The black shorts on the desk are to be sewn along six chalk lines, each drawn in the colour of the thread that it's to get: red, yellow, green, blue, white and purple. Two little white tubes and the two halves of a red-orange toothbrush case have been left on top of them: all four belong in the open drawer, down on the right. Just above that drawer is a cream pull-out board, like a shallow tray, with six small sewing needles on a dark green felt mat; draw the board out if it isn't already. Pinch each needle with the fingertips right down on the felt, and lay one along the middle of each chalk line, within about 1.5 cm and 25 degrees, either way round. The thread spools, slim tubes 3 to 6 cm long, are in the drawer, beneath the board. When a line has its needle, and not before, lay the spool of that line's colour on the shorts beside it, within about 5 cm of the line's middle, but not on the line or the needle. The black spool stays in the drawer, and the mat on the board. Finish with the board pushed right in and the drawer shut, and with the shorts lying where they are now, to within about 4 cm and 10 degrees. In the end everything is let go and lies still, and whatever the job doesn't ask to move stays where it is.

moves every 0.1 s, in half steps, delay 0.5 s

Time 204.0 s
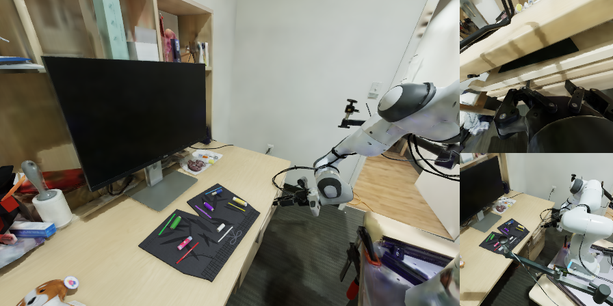C527 R566663434417546532551537578087e631525368

R455464535507496507500
R453464535507496507500
R458464532506496505500
R462464528506498505500e469488507
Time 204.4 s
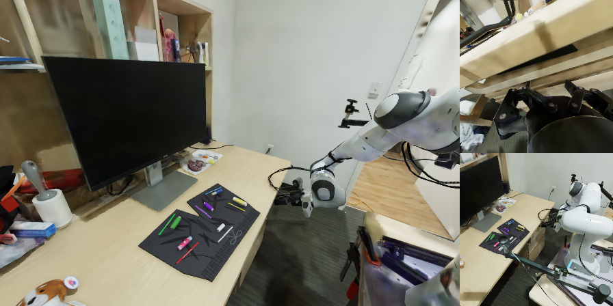C527 R559663438416539537551537578087e630531368

R467464525506498505500
R472464523504498504500
R474464520504496504500
R477464520504496504500
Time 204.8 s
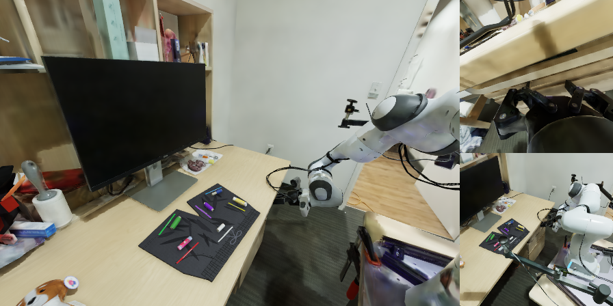C527 R557663440415538537551536578087e629532368

R478464518504496504500
R484466515503496505500
R489466512503498505500
R491468510502500507500
